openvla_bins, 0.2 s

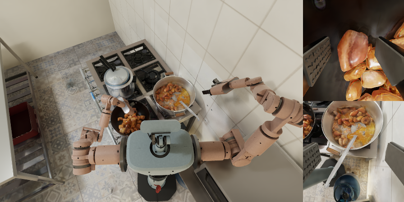R 382 -76 1111, -38 7 92, 81 -46 37, 82. L -163 72 1471, 31 22 93, 54 76 -36, 56. Camera 1391, -2 -51 -86

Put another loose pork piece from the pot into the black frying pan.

128 128 128 128 128 128 255 133 118 111 130 132 128 174
